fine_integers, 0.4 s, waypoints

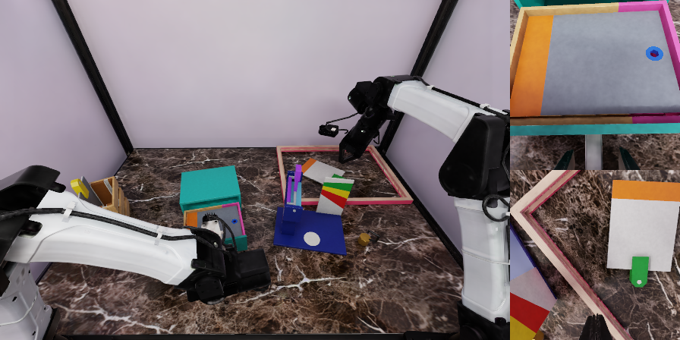R 459 -270 155, 15 22 -96, 79 -61 -2, 0. L 196 104 56, 68 15 -71, 21 -98 -1, 34. Camera -89 1 581, 76 1 -65, 0 -100 -1
45860,-26996,15544,-26792,-13183,-3480,0,19599,10399,5553,-28149,-2880,-11486,3379

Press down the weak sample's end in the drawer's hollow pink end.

41408,-13414,23518,-26425,-8963,-5158,0,20800,14249,11301,-32414,-3517,-9415,2836
